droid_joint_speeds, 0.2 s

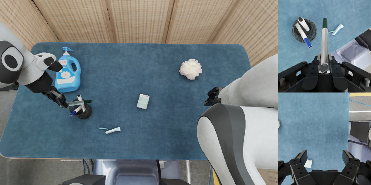R joints 0 -42 0 -153 0 113 45, 335 -253 318, 3 0 -100, -100 1 -3, 74. L joints 10 -12 2 -136 -12 104 -3, 374 280 250, -30 -27 -91, -37 -85 38, 14. Camera 201 -21 832, 37 1 -93, 5 -100 1

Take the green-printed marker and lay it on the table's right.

[0.00, 0.00, 0.00, 0.00, 0.00, 0.00, 0.00, 0.13, -0.18, -0.14, -0.06, -0.21, -0.16, 0.27, 0.54, 1.00]
